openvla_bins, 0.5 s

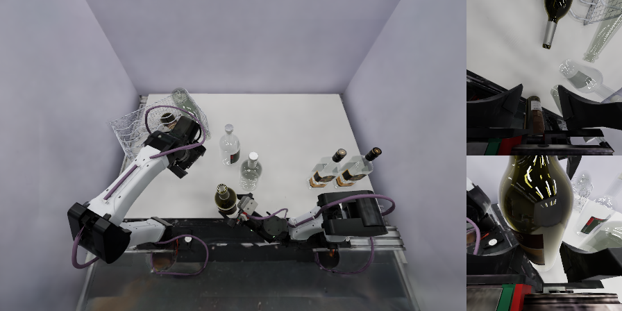R -20 176 748, -81 -51 31, 59 -75 31, 75. L -156 25 775, -10 9 99, 64 -76 13, 84. Camera 853, 0 -50 -87

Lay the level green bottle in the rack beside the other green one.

128 128 128 128 128 129 102 151 142 101 98 154 105 255
